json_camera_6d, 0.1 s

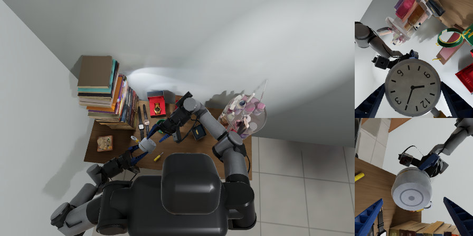R -122 113 1027, -71 66 24, -53 -26 -81, 100. L -184 170 1044, 86 -48 14, -34 -36 87, 86. Camera 1239, 1 -32 -95
{"right": {"position": [-0.122, 0.113, 1.027], "rotation": [0.470, 0.701, -0.536, -0.527, -0.265, -0.808], "gripper": 0.100}, "left": {"position": [-0.184, 0.170, 1.044], "rotation": [0.369, 0.799, 0.475, -0.342, -0.359, 0.869], "gripper": 0.086}}

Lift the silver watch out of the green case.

{"right": {"position": [-0.123, 0.113, 1.026], "rotation": [0.469, 0.704, -0.533, -0.522, -0.266, -0.810], "gripper": 0.101}, "left": {"position": [-0.180, 0.162, 1.042], "rotation": [0.410, 0.807, 0.424, -0.311, -0.313, 0.897], "gripper": 0.074}}
